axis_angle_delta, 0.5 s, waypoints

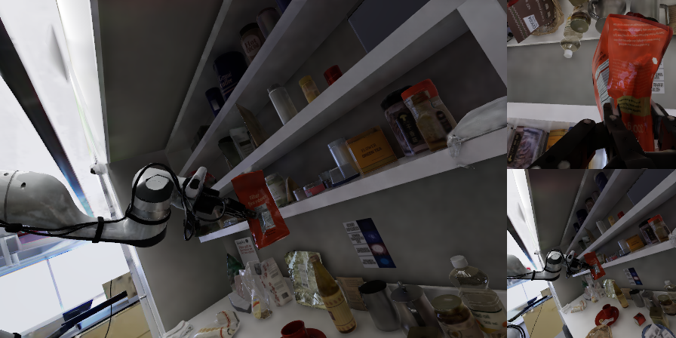R 551 -17 518, 69 -28 -67, 27 95 -12, 28. Camera 189 -666 543, 55 82 13, 79 -46 -41

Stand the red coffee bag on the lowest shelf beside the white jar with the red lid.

position: 5.1 -20.7 7.8; rotation: 0.07 -0.04 1.00 9.5; gripper: 0.0
